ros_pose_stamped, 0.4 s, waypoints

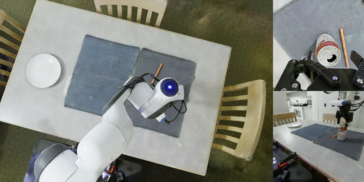R 551 -276 126, 0 1 -100, 49 87 1, 88. Camera 391 -190 1253, 14 3 -99, 26 -97 1
pose: {position: {x: 0.5510, y: -0.2758, z: 0.1258}, orientation: {x: -0.255, y: -0.967, z: -0.004, w: 0.003}}
gripper: {position: 0.0880}

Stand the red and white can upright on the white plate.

pose: {position: {x: 0.5573, y: -0.2829, z: 0.0997}, orientation: {x: -0.248, y: -0.969, z: 0.000, w: -0.001}}
